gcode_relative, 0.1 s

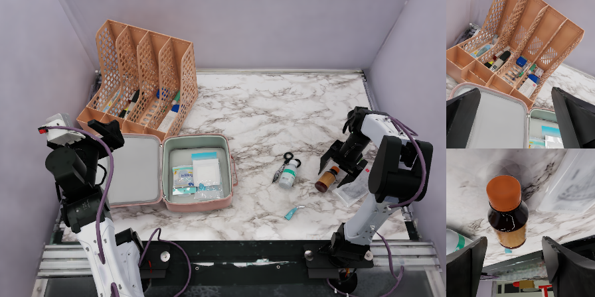R 249 -321 54, -16 9 -98, -68 -73 4, 66. L 267 361 310, 99 12 -6, 13 -91 40, 89. Camera -172 50 968, 50 -1 -87, -1 -100 1

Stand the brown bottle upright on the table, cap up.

T1 G91 G1 X-0.4 Y0.0 Z-4.1 A-0.2 B0.1 C-0.1 S65.3
